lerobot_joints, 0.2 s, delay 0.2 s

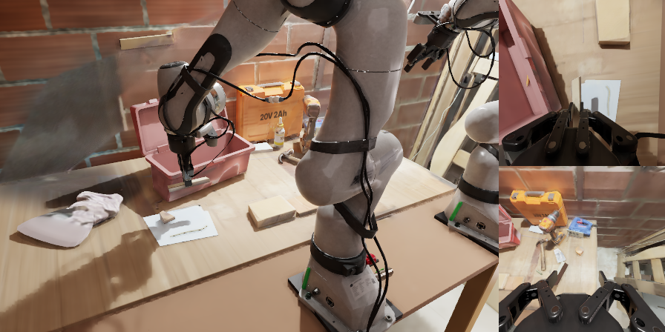R joints -5 -62 -6 -159 -1 124 -9, 353 -337 384, 49 1 -87, -1 -100 -1, 90. L joints 9 0 18 -142 -6 145 129, 437 489 119, 6 -4 -100, -99 13 -7, 19. Camera -408 725 633, 78 -41 -48, -47 -88 0
{"right_j1.pos": -4.7, "right_j2.pos": -62.5, "right_j3.pos": -6.2, "right_j4.pos": -158.7, "right_j5.pos": -0.7, "right_j6.pos": 124.3, "right_j7.pos": -8.7, "right_grip.pos": 100, "left_j1.pos": 9.1, "left_j2.pos": 0.4, "left_j3.pos": 17.8, "left_j4.pos": -141.7, "left_j5.pos": -6.1, "left_j6.pos": 144.6, "left_j7.pos": 129.0, "left_grip.pos": 21}

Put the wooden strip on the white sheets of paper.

{"right_j1.pos": -4.7, "right_j2.pos": -62.5, "right_j3.pos": -6.2, "right_j4.pos": -158.7, "right_j5.pos": -0.7, "right_j6.pos": 124.3, "right_j7.pos": -8.7, "right_grip.pos": 100, "left_j1.pos": 12.1, "left_j2.pos": 4.9, "left_j3.pos": 20.2, "left_j4.pos": -149.5, "left_j5.pos": -11.9, "left_j6.pos": 156.7, "left_j7.pos": 134.7, "left_grip.pos": 0}
